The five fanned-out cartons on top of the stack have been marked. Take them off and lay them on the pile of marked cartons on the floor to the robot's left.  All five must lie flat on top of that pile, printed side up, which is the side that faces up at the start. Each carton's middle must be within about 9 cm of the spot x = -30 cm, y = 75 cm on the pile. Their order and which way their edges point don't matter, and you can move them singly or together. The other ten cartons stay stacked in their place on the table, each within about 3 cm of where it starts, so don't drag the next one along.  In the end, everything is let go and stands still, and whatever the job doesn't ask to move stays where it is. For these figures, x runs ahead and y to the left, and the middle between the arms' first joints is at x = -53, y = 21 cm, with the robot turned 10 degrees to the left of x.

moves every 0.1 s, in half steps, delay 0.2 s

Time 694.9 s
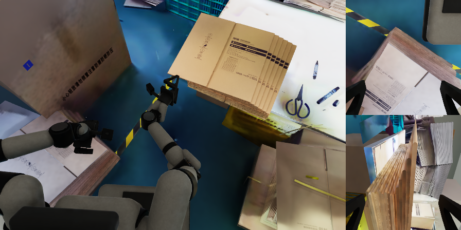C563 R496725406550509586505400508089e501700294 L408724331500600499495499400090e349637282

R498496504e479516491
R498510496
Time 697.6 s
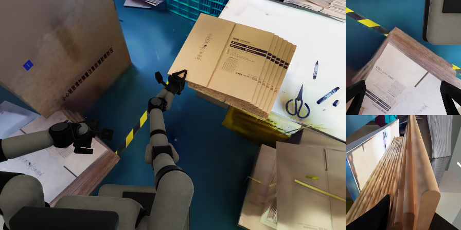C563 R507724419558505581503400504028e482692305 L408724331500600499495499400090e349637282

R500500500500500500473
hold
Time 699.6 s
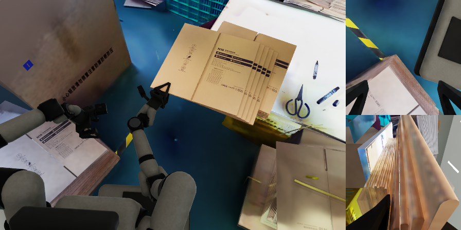C563 R486721398558498581498400499028e477711282 L411723347537593494529482406083e349643285

R491490482504500496490 L507500520495488486500
R495496488502500498490 L509500523495486486500
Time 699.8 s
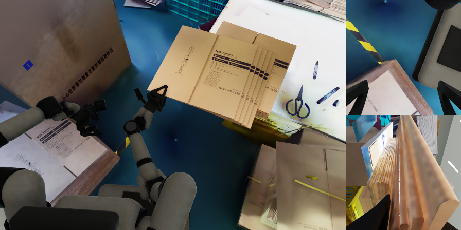C563 R483722395558498581498400499028e476712280 L412723349541591494532479408083e349644286

R495500488502502500490 L508502526497488488500
R495504490500502500490 L507502518497490488500
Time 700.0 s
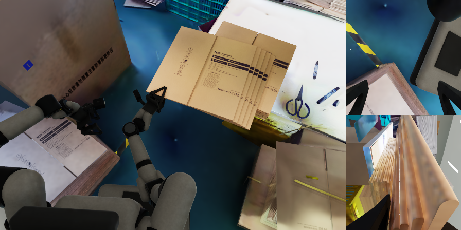C563 R483722394558498581498400499028e476713279 L412723351546589494536476410083e350646287

R497504490 L507500514497492490500
R498504494498500500490 L503500514498494492495
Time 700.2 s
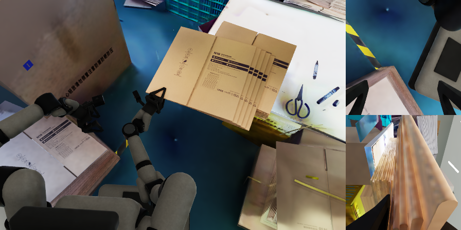C563 R482723393558499581499400500028e476713279 L413723353549587495538473411083e350647287

R500508496498500502490 L505500514500494492500
R500510496498500502490 L505498514500494492500
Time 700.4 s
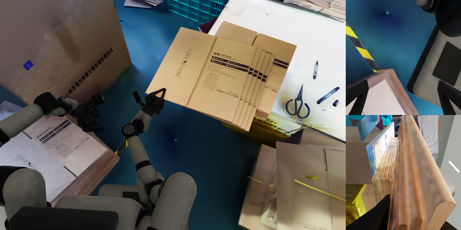C563 R482723393558499581499400500027e476713279 L413723354551586495539472412081e350647287

R502512496496500504490 L505500512498492492500
R502510498 L503500510498494494500
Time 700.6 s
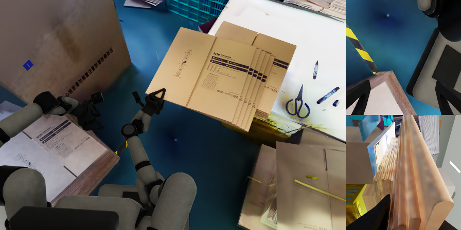C563 R482723393558500581499400500027e476713279 L414723355553585496540470413078e350648288

R502504498498500502531 L502500506
R502504498500500500531 L502500504
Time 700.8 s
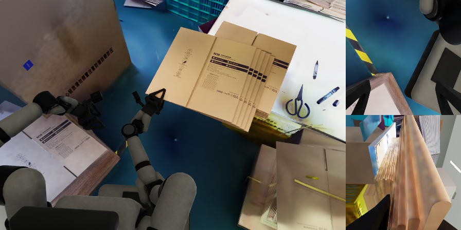C563 R482724393558501581500400501027e476713279 L414723355555584496542469415078e350648288

R502502498500500500528 L502498502
R502504498500500500508 L502498502
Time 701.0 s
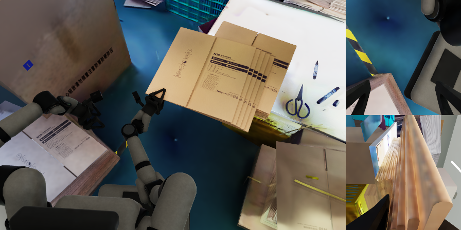C563 R482724393558502581501400502049e476713278 L414724356555584496542469415078e350649288

R502504498
hold
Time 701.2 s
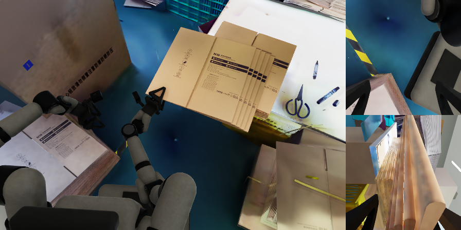C563 R482724393558502581501400501056e476713278 L414723356555583496542469415078e350649288

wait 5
R493500484 L502500506500498498500
R484500469500496500500 L505500510498494494500
R475504447498494500500 L505500516495488488500
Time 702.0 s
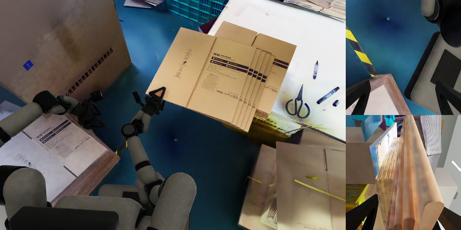C563 R482723393558501581501400501056e476714277 L414723356556583496542468415078e350649288

R478512433496494498500 L505502520495484484500
R478514435496494498500 L503504520495484486500
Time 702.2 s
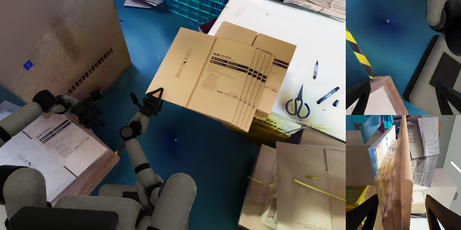C563 R478722388556501583502400500056e477715274 L415723358559580497543465417078e350650288

R490522438490490501500 L507504524493480482495
R502524440486488503500 L510500529493476476495
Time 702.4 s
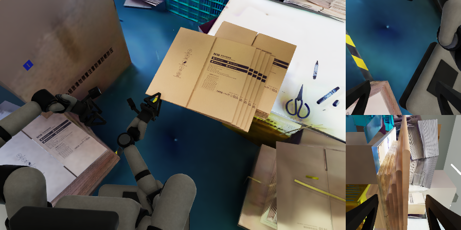C563 R475723382553501585501400500056e479717268 L415723360564577499546461420078e350652289

R525536450478484505500 L508502534492472474494
R540550464470480508500e602502456 L508506532490472475500
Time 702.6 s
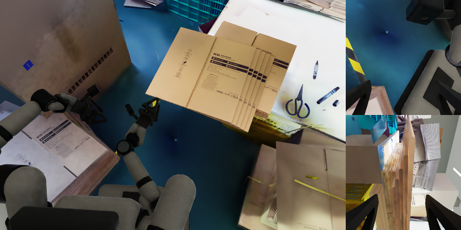C563 R475724376549505587503400504056e484719262 L416722363570571503549455425073e350654289

R548552471466476508500e612492463 L510506531490474475500
R551550475466476506500 L510502533490474475500
